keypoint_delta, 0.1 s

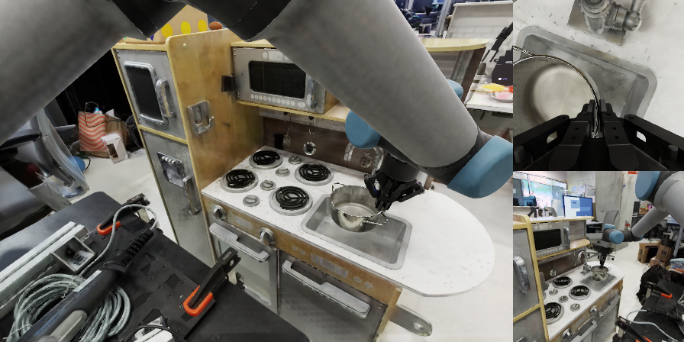R 290 422 475, -5 99 13, 97 8 -25, 6. Camera 571, -3 54 84, 100 5 0

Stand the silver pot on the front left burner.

R501485499506500499495499502
